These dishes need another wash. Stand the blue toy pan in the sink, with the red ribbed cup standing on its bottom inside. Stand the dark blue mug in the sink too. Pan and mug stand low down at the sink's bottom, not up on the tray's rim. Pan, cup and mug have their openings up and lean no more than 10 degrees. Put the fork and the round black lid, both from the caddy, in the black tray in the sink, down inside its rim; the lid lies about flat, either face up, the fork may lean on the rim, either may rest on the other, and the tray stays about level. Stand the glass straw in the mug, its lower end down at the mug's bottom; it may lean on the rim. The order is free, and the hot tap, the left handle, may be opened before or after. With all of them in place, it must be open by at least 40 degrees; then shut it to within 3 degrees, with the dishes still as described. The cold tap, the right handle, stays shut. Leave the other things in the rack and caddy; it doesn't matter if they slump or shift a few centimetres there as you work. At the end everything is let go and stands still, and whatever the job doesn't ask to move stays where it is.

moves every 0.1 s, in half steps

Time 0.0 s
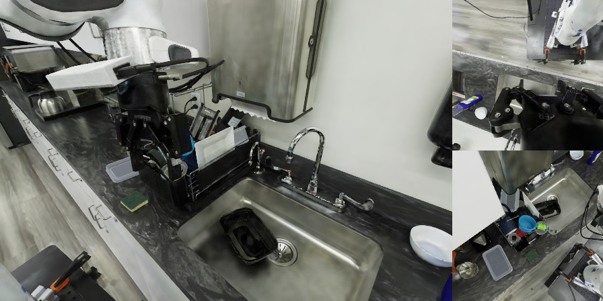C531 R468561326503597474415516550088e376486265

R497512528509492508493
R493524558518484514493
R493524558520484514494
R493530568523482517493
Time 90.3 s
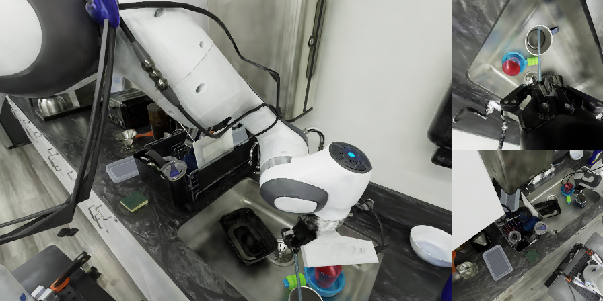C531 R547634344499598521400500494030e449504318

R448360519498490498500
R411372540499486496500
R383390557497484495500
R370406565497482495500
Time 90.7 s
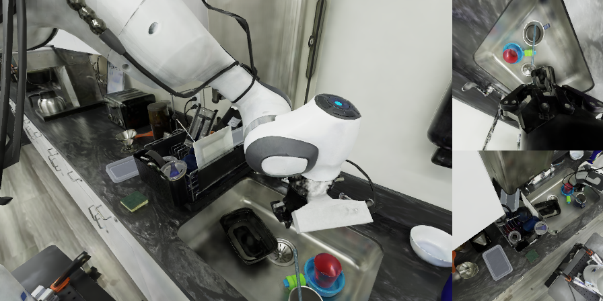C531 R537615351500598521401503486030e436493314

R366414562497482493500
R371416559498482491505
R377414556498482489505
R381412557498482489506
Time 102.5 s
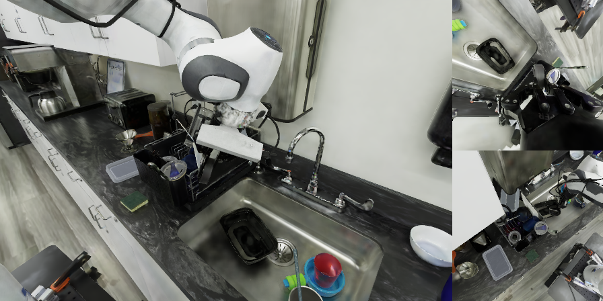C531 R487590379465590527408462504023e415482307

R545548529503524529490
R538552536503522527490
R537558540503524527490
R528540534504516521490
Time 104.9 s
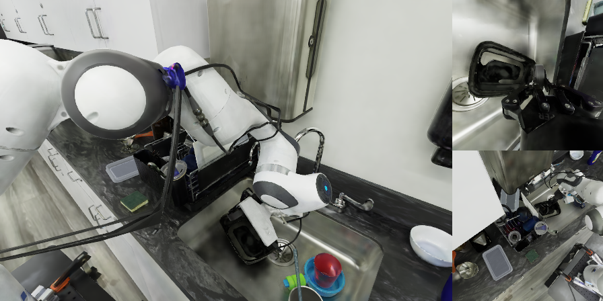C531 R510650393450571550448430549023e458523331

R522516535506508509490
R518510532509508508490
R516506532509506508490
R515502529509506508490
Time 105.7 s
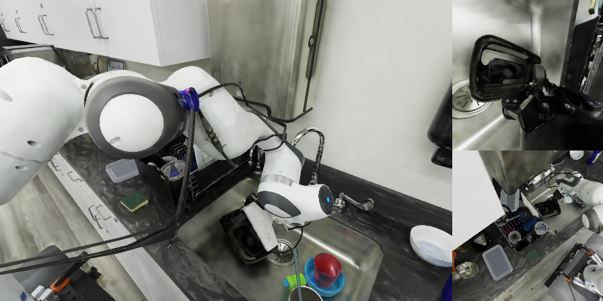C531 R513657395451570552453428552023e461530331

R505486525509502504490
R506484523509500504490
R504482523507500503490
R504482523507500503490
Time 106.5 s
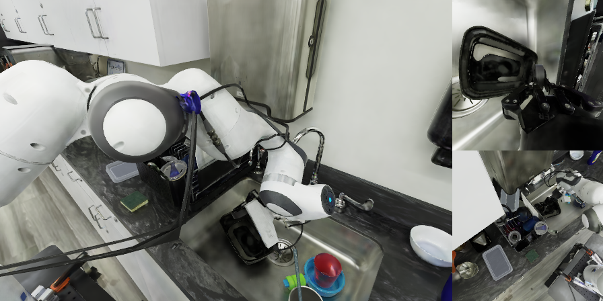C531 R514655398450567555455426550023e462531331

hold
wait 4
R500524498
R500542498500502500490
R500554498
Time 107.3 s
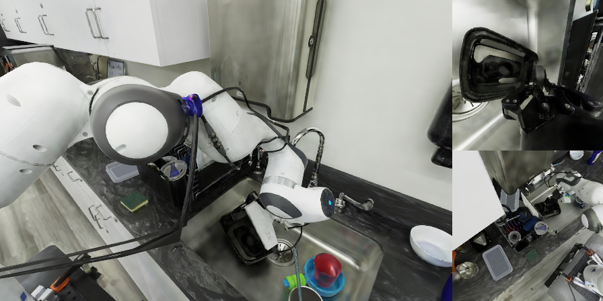C531 R513657398449566555456425550023e462533331

R502560498
R506556501501504496490
R510548502499504496490
R511538504499504494490
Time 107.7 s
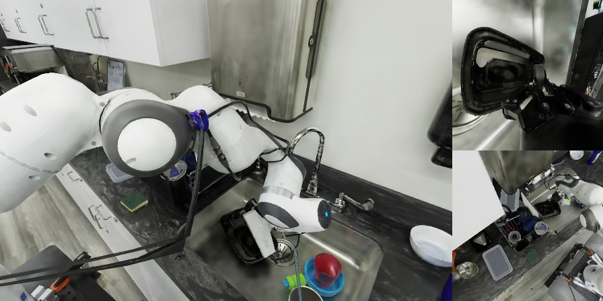C531 R512664397449566556458425551023e464538332

R511528504
R509526504
R510526502
R508526501
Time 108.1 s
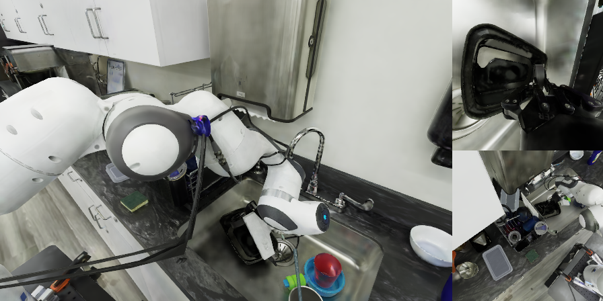C531 R513667398450566556458425551023e464540332

R508524501
R508522501
R510518502
R510514502
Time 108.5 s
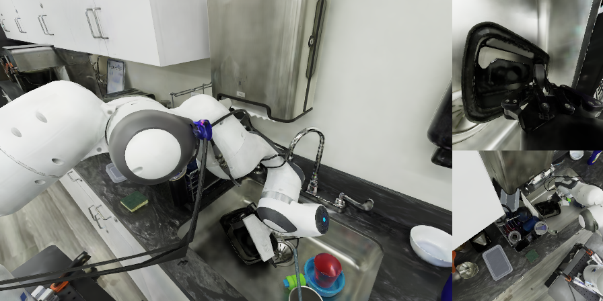C531 R513669398450566556458425551023e465541332

R510510502501500496527
R508510501501500496527
R508508500501500496527
R506508499499500496519
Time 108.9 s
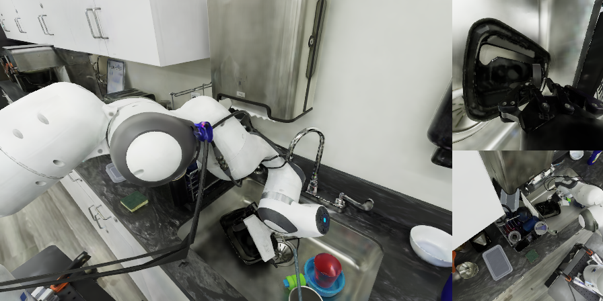C531 R513669398451566557457425550044e465542332

R504508499498500498510
R500506500
hold
hold
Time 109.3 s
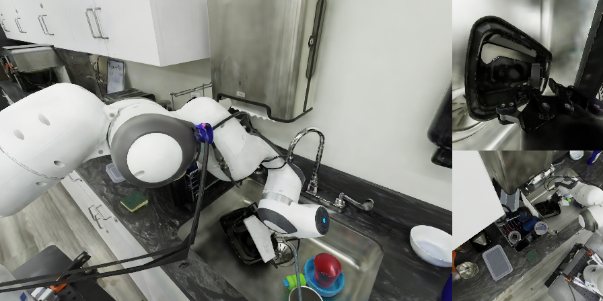C531 R514670398451567557457425551050e465542332

hold
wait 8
R511478484
R524456468
R532416459
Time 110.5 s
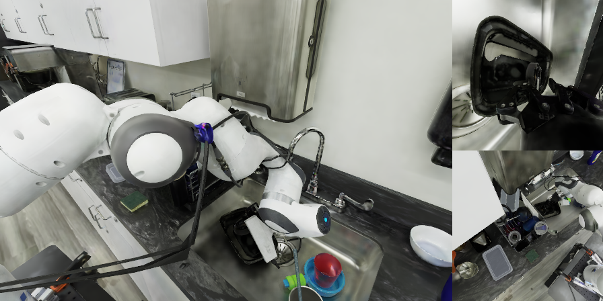C531 R515670397452567556456426551050e465542332

R531378455
R516344458500502502500
R499326463497504504500
R455328467490510500500
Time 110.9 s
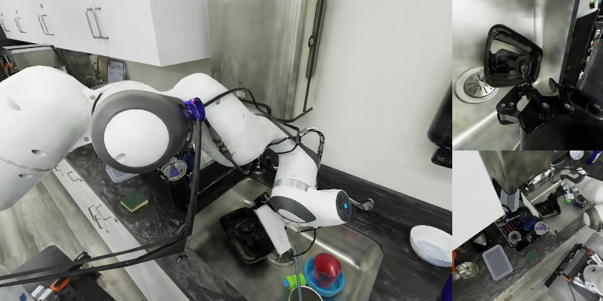C531 R523651393454568557454427550050e463531328

R444374473489510502500
R415384474486514499500
R395394472480520496500
R377388471475524491500
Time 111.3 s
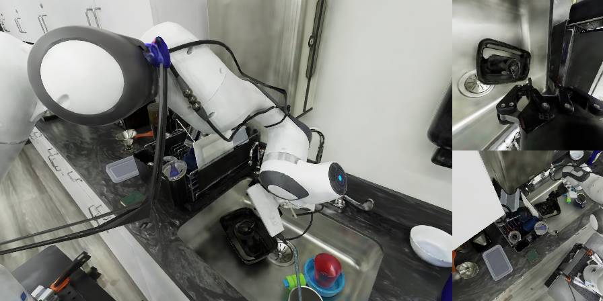C531 R516635392458572555455431557050e454514327

R393408472481520494500
R386398470479522492500
R381394463479526492500
R373386460476528489495
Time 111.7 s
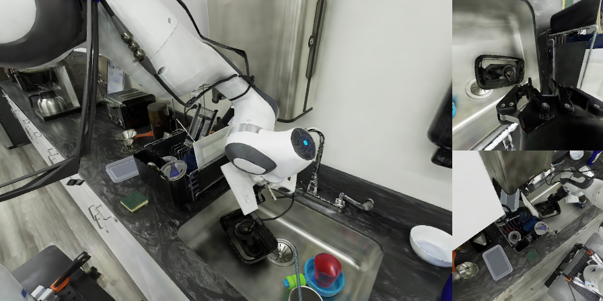C531 R505623392467580551457440567050e438498324

R393408463483522493495
R389402465483522491495
R385400462483526491500
R377392460480528490500
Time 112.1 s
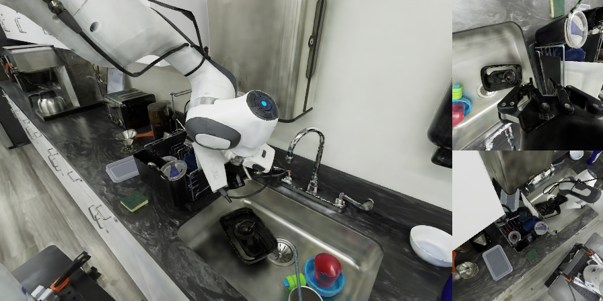C531 R494611391476585546460448575045e423487317

R366382464478530488500
R392408469485524491500
R390408469488524490500
R384418476484528489500
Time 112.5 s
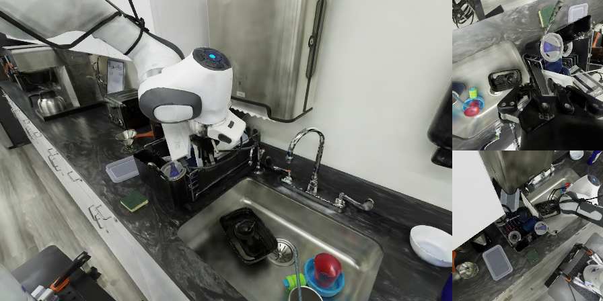C531 R479595390487591539466459585045e404479301

R372418486478532486500
R375436507476532485500
R385456517479532484500
R404478521479532484500
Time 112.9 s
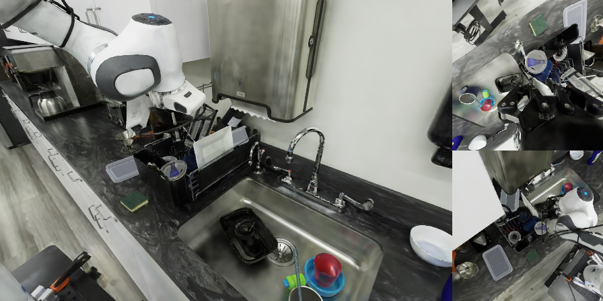C531 R463585394497595530473470592045e392478292

R440496505486524489500
R453510513485524491500
R459520521485524491500
R454526536482526488500
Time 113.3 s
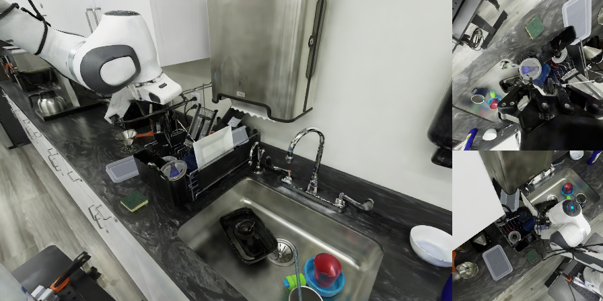C531 R452585400507597521482480596045e387479293

R465522534487520493500
R465524544487520493500
R468526551485522493500
R467528557483522493500
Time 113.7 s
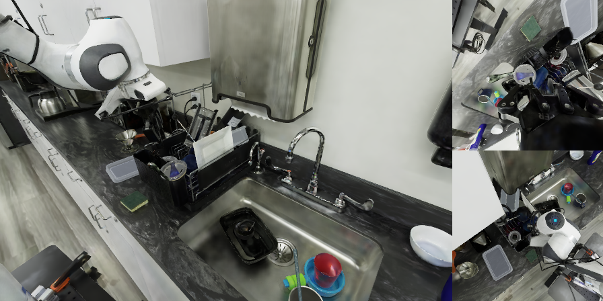C531 R445587406513598515488486598045e387479297

R471526547484518497500
R474524540484518499500
R482520531486518499500
R485518528486516497500
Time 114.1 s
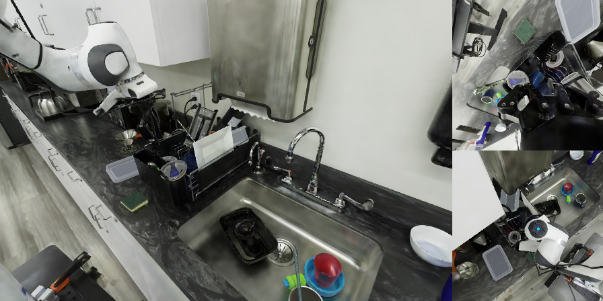C531 R440590415518598509494491599045e392479305

R484516521486514497500
R487514516488514500500
R492512511490512500500
R495510507490512500500
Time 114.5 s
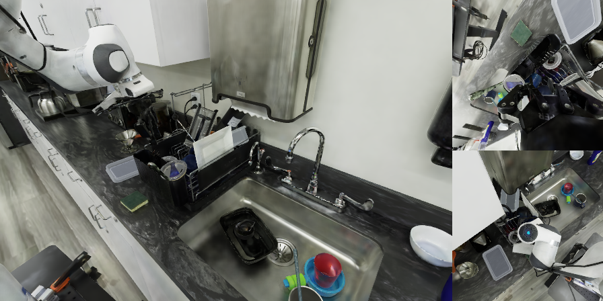C531 R436592420520598505498495600045e396480310

R495508503490510498500
R493508503490510498500
R491508502490510498500
R494508499490508500500
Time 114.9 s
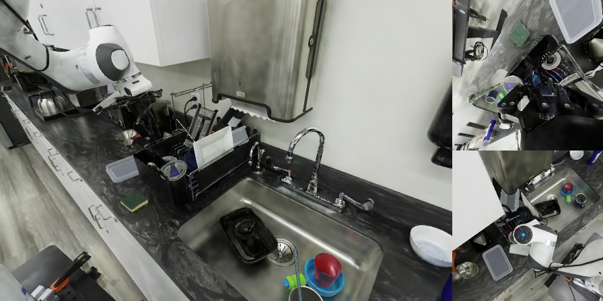C531 R435592422521598503501497600045e398480312

R497506495492508500500
R500506492494506501500
R500504488494506501500
R501504486494506501500
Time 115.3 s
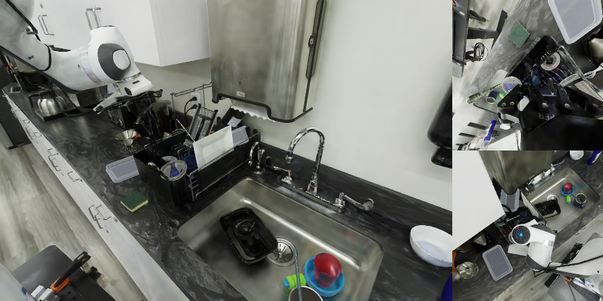C531 R435593423521598502502498600045e399481314

R501502486494506501500
R500502488496504501500
R499502494
R499502496
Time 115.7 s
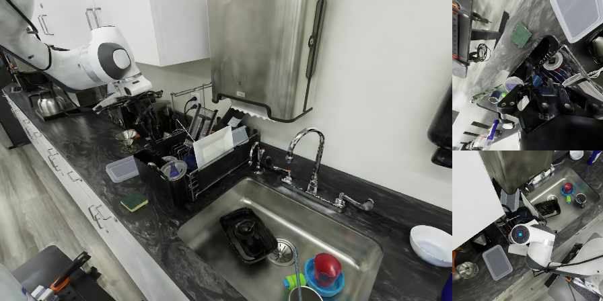C531 R435593421521598500503500600045e399481314

hold
hold
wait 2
R499518494500516500500
R498536487500532500500
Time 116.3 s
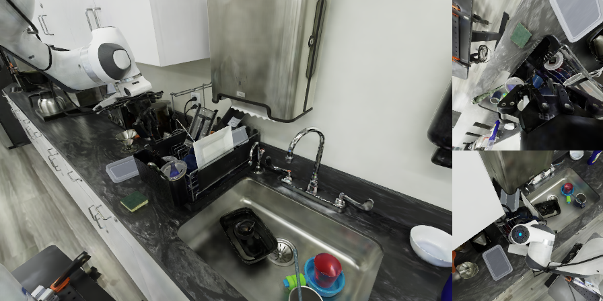C531 R435593421521598499505500600045e399481314

R499550485500534500500
R501556486498530500500
R502552488500522500500
R502544490500516498500
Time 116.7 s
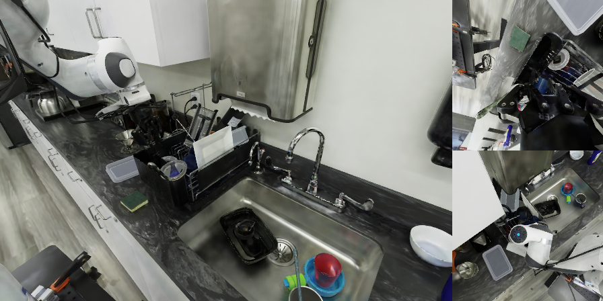C531 R435601419519598494523501597045e402482317

R503534493502510498500
R505528497
R506526499
R508526500
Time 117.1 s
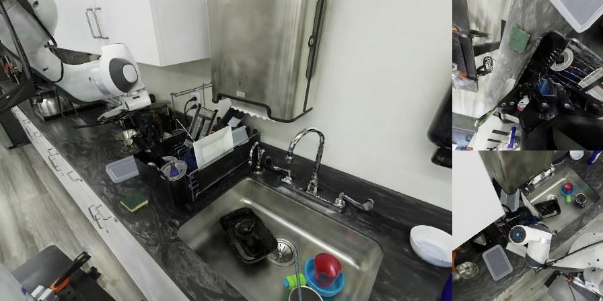C531 R435604418519598493527502596045e404483319

R509524498
R509524498
R507518497
R505514497
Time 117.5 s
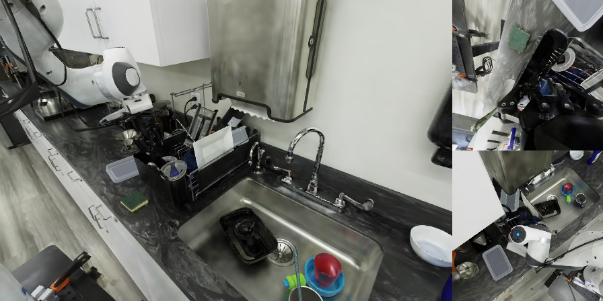C531 R436606418519598492527502596045e405483320

R504510499505498497486
R504508499505498497486
R504508499505498497488
R502508498
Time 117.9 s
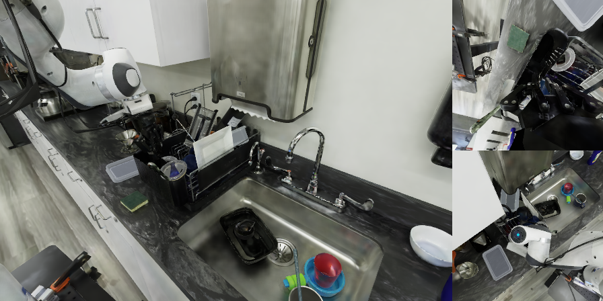C531 R436607418519598493527501596031e406483320

R503506496
R501504496
hold
R500496498
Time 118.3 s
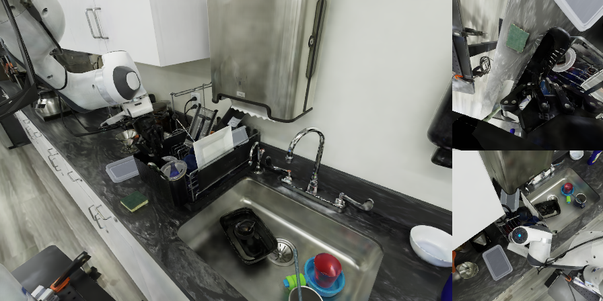C531 R436609418520598494526500597031e406483320

R500494498
R500494498
R503494496
R503494496500500500469
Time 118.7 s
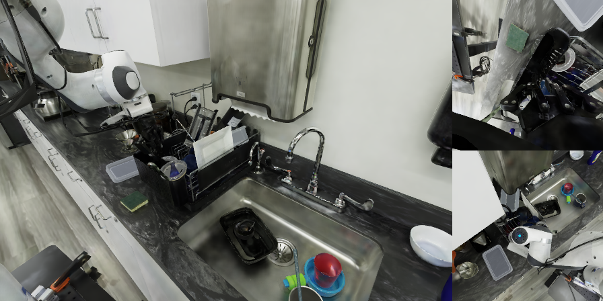C531 R436608418520598495526500597031e406483320

R501496496500500500469
R499498496500500500472
R498500498500500500482
R498500500500500502491
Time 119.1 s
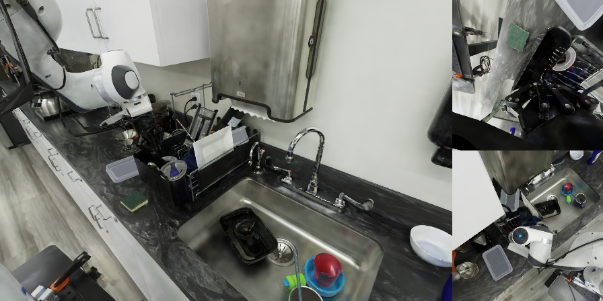C531 R436608418521598495526500597005e405483320

R500500502500500502495
R500500502500500502495
R500500502500500502495
hold
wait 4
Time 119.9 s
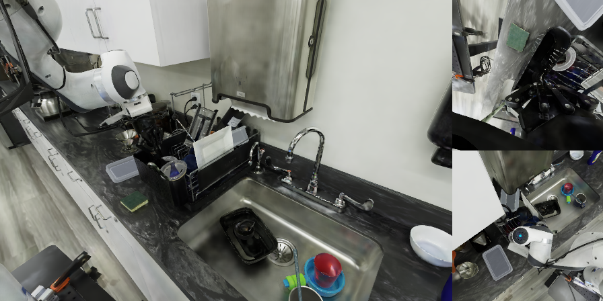C531 R436608418520598495526500596005e405483319

hold
hold
hold
R499464494
R501428486
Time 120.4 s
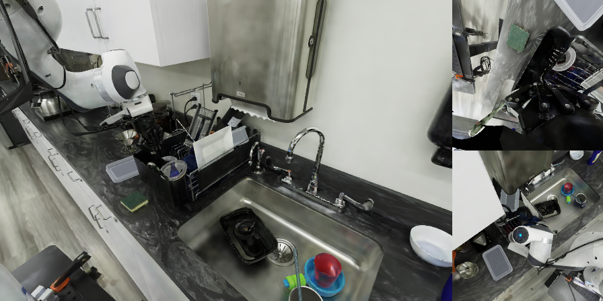C531 R436608417520598495526500596005e405483319

R505382474
R511350463
R524338450
R534342437500500498495
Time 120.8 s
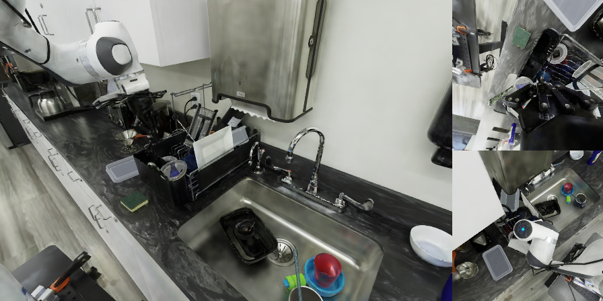C531 R437590416518598495526500597005e397480311

R552392428501502504495
R567440425500504508495
R579480425500506512495
R563506439498504510495
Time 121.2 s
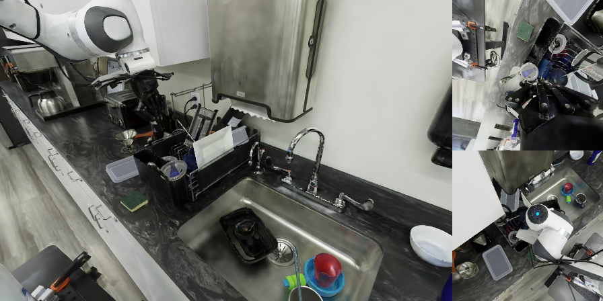C531 R447575406514599498527498596005e390479301

R560516440498504512495
R558516440500504512495
R565514437501504515495
R555512445500504510495
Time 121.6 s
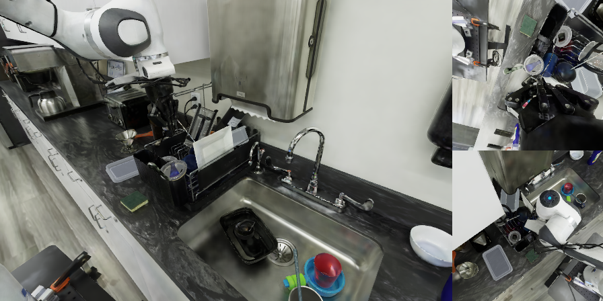C531 R457577399507600499528499596005e391479301

R557510444502506511495
R558512442502506513495
R565512437501506515495
R555512445500504512495
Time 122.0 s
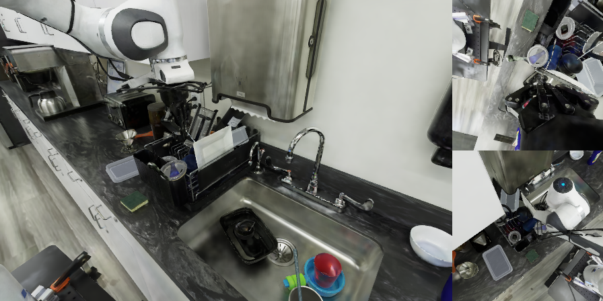C531 R467577392501600501531498595005e393478300

R557514446500504512495
R559516448499504514495
R566518443499504516495
R557516456497504516495
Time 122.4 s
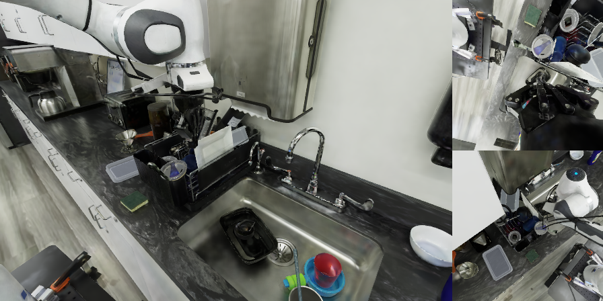C531 R476578383496600503532498595005e396478300

R563516457499504516495
R567514458499504518495
R574514453499504518495
R562514461499504516495
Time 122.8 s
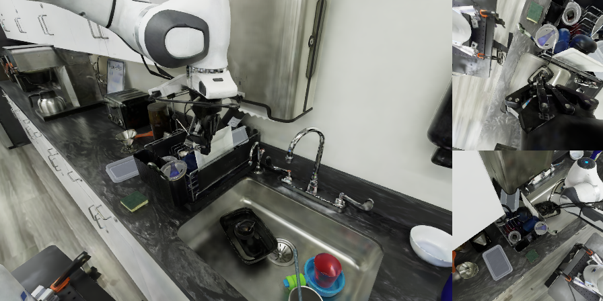C531 R483579377490599505533498594005e400479301

R566520462499504516495
R568528462499506518495
R575534459498506520495
R563532467499504518495
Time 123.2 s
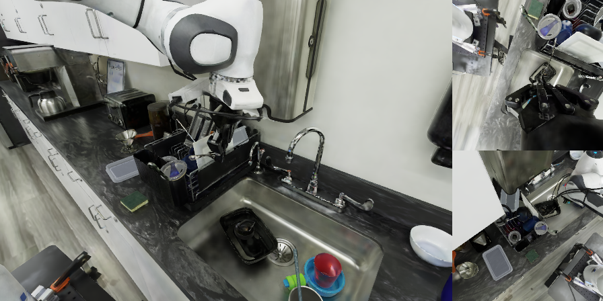C531 R493580371484599507535499594005e407479303

R562546475499504518495
R559562481498504520495
R562574483500504520495
R551564487499504518495
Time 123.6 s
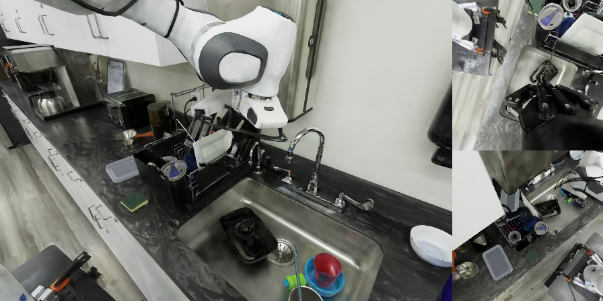C531 R502588367477597510537499593005e417482306

R546574494499504518495
R538582503497504516495
R535592509497504516495
R529578508497504514495
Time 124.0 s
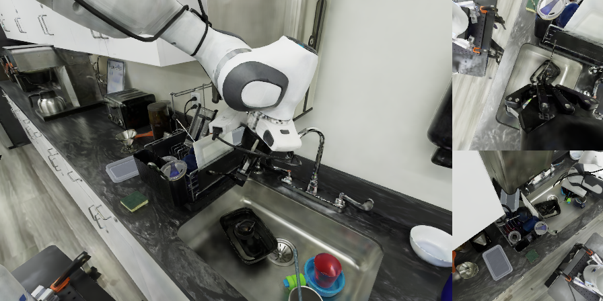C531 R506598367470595511538501592005e427486310

R531586508498504512495
R535590511498504512495
R536600513500504512495
R531586510498504510495
